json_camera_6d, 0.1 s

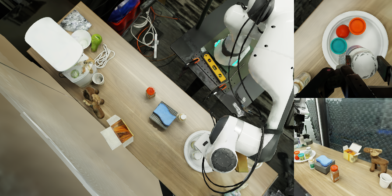R 290 234 915, 22 18 96, 0 98 -18, 39. Camera 1165, 0 -19 -98
{"arm": {"position": [0.290, 0.234, 0.915], "rotation": [0.974, -0.038, -0.222, -0.003, 0.984, -0.180], "gripper": 0.039}}

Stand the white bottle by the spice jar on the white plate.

{"arm": {"position": [0.307, 0.273, 0.927], "rotation": [0.977, -0.003, -0.211, -0.037, 0.981, -0.189], "gripper": 0.000}}
